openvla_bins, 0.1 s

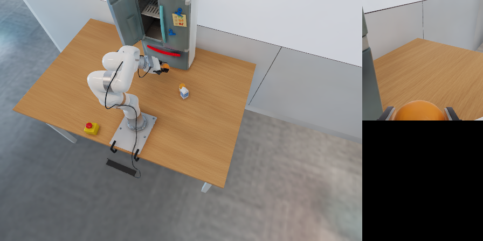R -103 -359 1363, 84 3 53, 23 88 -42, 46. Camera 1257, -1 -45 -89

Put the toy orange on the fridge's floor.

121 117 130 127 125 121 3
